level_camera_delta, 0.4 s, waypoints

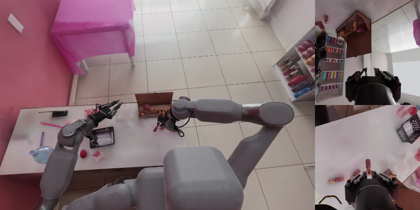R -6 935 298, -38 93 3, -85 -36 38, 13. L -219 768 382, 60 31 74, -77 -2 63, 21. Camera 1045, -1 90 43, 100 1 0

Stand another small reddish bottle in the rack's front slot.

R436500553544472489487 L500500500500500500499
